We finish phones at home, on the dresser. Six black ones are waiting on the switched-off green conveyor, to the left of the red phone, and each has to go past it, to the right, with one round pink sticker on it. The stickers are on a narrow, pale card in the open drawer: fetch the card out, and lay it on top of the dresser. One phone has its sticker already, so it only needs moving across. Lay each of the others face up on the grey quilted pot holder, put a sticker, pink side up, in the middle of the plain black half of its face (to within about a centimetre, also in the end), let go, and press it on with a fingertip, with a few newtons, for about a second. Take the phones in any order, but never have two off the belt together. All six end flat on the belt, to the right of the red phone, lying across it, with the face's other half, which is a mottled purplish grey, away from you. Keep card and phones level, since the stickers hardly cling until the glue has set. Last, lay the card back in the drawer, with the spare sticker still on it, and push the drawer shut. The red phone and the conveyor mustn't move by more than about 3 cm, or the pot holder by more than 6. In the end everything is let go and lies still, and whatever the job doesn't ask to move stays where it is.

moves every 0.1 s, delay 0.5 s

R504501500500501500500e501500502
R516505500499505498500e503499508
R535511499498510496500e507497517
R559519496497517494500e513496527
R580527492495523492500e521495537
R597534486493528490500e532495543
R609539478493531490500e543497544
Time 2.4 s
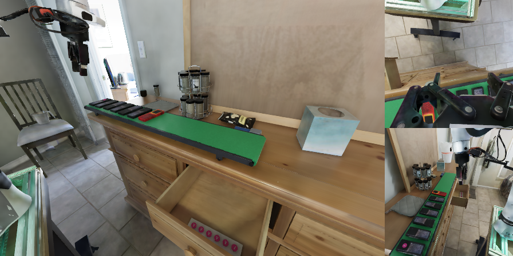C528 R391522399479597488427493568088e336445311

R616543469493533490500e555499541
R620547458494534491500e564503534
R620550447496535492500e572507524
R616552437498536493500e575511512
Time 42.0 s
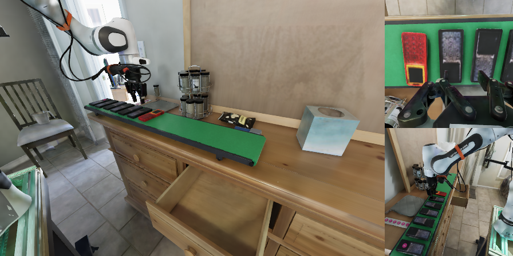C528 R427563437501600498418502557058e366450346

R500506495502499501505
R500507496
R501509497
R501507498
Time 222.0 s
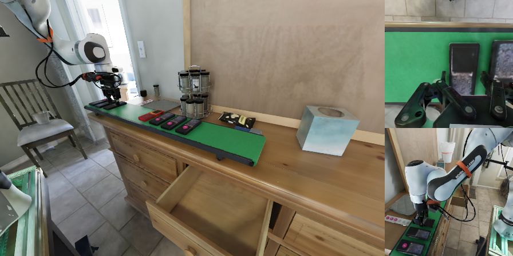C528 R380573463500600499416500554067e363454357

hold
R500499499500500500460
R500499499500500500460
R500499499500500500460
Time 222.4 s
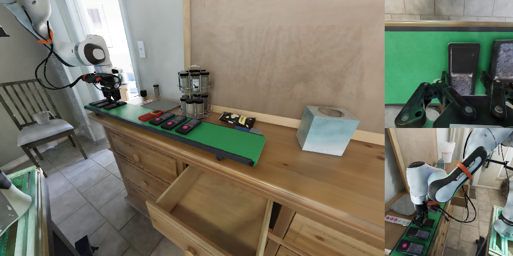C528 R380574463500600500416500554067e363454358

R500499499500500500460
R500499499500500500460
R500499499500500500460
R500499499500500500460
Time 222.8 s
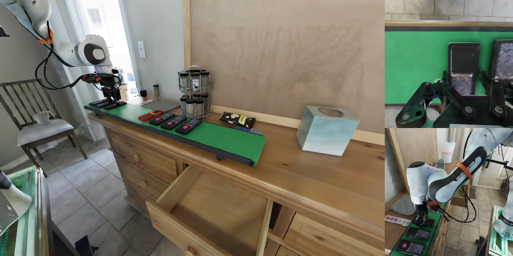C528 R380574463500600500416500554054e364454358

hold
hold
hold
hold
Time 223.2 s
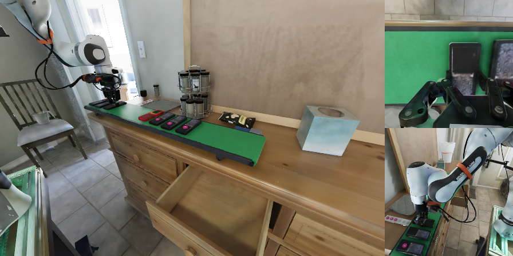C528 R380574463500600500416500554053e363454357

R500490499
R500482499
R505471501
R510464503
R521470508
R531479514
R538490518498499503490
R541499522498498503490
R542504525498498504490
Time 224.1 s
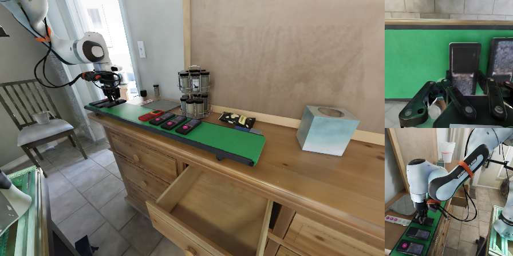C528 R381569464502600501416501554053e363453356

R542506528498497503490
R543506529497497503490
R544505529497497503490
R544505529497497503490
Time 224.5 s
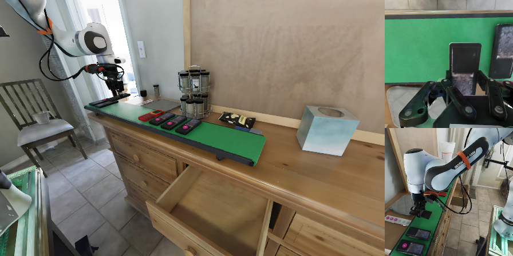C528 R391562466503600502417501556053e364453356

R545505529498497503490
R545506528498497503490
R545506528498497503490
R545506528498497502490
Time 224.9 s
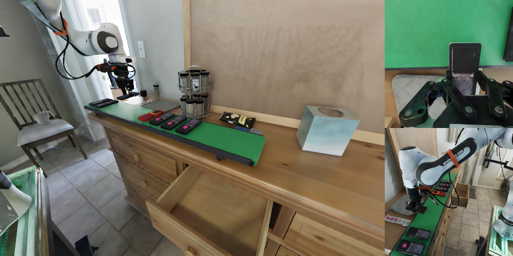C528 R402562471502600502418501557053e369457360

R546506528498496502490
R544510527498496502490
R543514526498497503490
R536524522498497503490
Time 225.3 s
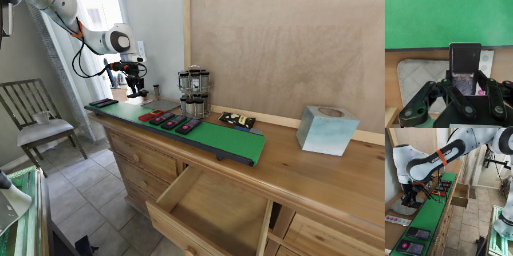C528 R414562478502600502418500557053e375463367

R529531518498497503490
R519529513498497502490
R511528509498497502490
R506524506498497502490
